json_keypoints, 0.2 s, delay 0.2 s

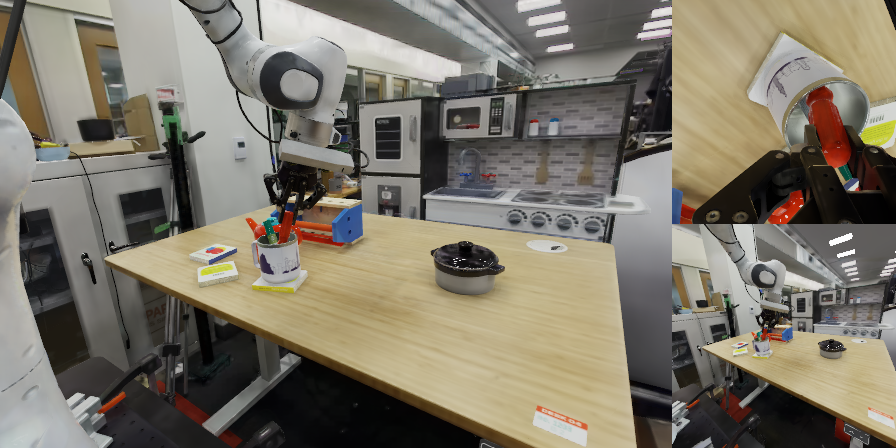R 505 76 155, -11 33 -94, -74 60 29, 24. Camera -20 -415 348, 79 55 -29, 55 -83 -6
{"arm": {"points": [517.6, 36.8, 268.1, 521.1, 62.6, 148.9, 488.5, 89.2, 161.8]}}

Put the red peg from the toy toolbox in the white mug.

{"arm": {"points": [511.2, 43.0, 254.0, 508.6, 78.9, 139.1, 493.2, 90.9, 145.0]}}
